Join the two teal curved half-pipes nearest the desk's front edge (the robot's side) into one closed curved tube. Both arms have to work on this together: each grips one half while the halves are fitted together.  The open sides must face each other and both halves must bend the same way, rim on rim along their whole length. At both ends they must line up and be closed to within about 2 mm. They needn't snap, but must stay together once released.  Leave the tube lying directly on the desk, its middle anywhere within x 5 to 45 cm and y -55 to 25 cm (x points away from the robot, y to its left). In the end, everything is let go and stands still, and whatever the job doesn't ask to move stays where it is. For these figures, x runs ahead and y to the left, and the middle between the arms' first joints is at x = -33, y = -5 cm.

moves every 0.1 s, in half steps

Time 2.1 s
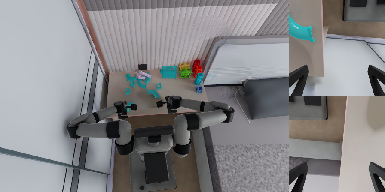C562 R547801384499600500488500599090e609714338 L458803373500600496512496401089e410713318

R488516521 L501510514500502500500
R474534544 L499520530502506500500
R467544555 L501526536502508500500
R473528534 L500520524
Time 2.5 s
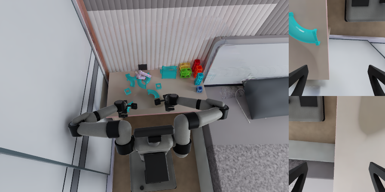C562 R543807391499600501488499599090e605720344 L458806377500600496508496400089e411715320

R473526534500502502500 L501512514500512502500
R470532545502504504500e472534536 L501508512500520502500e507488509
R473534548504506504500e473534532 L499508510502518502500e507484507
R475522530509514513500 L498502520506522501500
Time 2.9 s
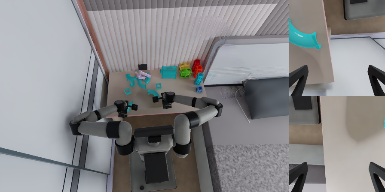C562 R540813399496600503493496600090e602727349 L459809379499600496495496400089e412715322

R478514520512524521500 L500504522506528501500
R487516511512528523500 L494510518504530502500
R499522508512530521500 L497510514502530502500
R499522508512532521500 L496510516502530504500
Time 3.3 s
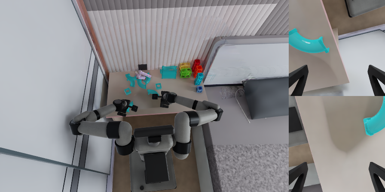C562 R535814404481597517513485598090e604737346 L459810382499600498474498404089e412714322

R495522508510530521500 L496510516502530504500
R493522507510530521500 L498512516504532502500
R493522509512530523500 L496512516504532502500
R493522507512528523500e507540471 L497512514502530502500
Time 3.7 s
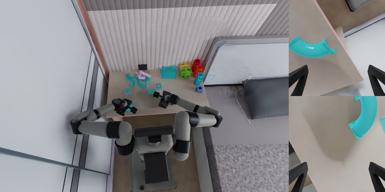C562 R533817407471590532537480591090e606748340 L459813384498600500452499412089e412715323

R493524505512528523500e504534474 L499512514504530502500
R493518511512530521500 L498512516504530502500
R496516518514530521500 L498512516504530502500
R489518513512528523500 L498514516504530500500
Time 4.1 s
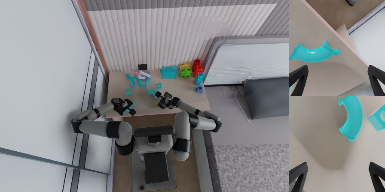C562 R533820411467581547558478579090e607755334 L458815386497600502434499425089e413716325

R487518511512528525500 L501514514504530500500
R487516513514530525500 L499514514504530502500
R491518513514530523500 L503516514504530500500
R489520513514530525500 L503516512504530500500
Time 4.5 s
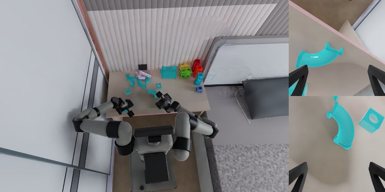C562 R530822414465569563576481563090e603766327 L458818388497600504419500442089e414717327

R493518515514530525500e459576446 L501518510502530500500
R493516515512530523500e449582441 L501518508502532500500
R489520511512530523500 L501518510504530500500
R487516515514530525500 L501518508504530500500
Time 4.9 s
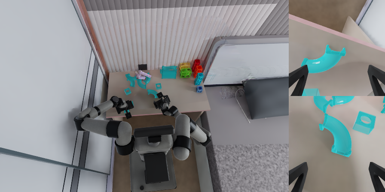C562 R528824417468557576589491545090e595780317 L458821389497600506408500461089e415719329

R498516520516532524500e429564445 L501518508504530500500
R496514518510522517500e430556453 L501518506502522500500
R491520509503512510500 L503518506502512500500
R495514514503506506500 L503516506502506500500
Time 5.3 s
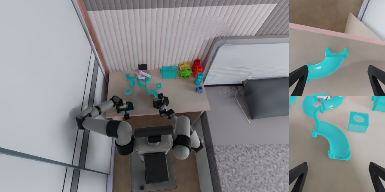C562 R528828420474549583595497531090e584789310 L458825390498600507403500474089e416721331

R498506516504506504500 L502512504500504500500
R497506512504504504500e454526478 L500510504500504500500
R497504512504504502500e446528473 L501510506502504498500
R496512504500504504500 L502510504502504498500
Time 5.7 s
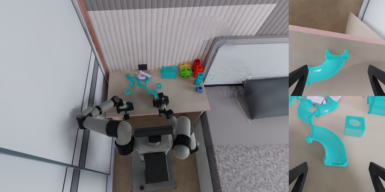C562 R528828423476546586596498528090e577792307 L458826390498600507403500477089e416722332

R494512503500504504500 L502510502502504500500
R497510506e460516482 L502508504
R499504506e465514483 L502506502
R500504500 L500504502
